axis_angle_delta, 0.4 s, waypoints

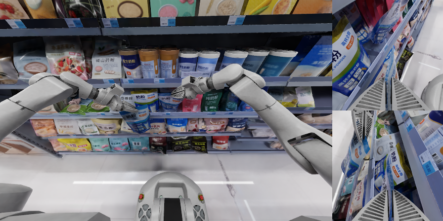R 586 -10 284, 48 68 -56, 80 -7 60, 7. L 531 241 200, 37 -56 -74, -88 -46 -9, 9. Base. Camera 55 23 618, 75 2 -67, 1 -100 -1

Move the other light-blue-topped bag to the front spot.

right position: 4.3 -0.2 -2.9; rotation: -0.64 0.44 0.63 0.2; gripper: 0.0
left position: 0.0 0.0 0.0; gripper: 0.0
base: 0.0 0.0 0.0
